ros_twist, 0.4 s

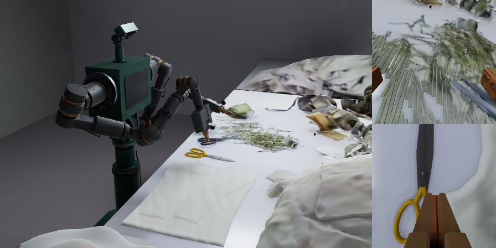R 438 6 101, 26 0 -96, -2 -100 -1, 0. L 435 435 91, 94 2 -35, 12 -96 26, 72. Camera 947 -1675 815, -32 88 -34, 94 34 0

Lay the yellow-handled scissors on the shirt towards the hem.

right_twist: {linear: {x: -0.005, y: 0.022, z: -0.052}, angular: {x: 0.00, y: 0.01, z: -0.08}}
right_gripper: {position: 0.039}
left_twist: {linear: {x: 0.000, y: 0.000, z: 0.000}, angular: {x: 0.00, y: 0.00, z: 0.00}}
left_gripper: {position: 0.072}
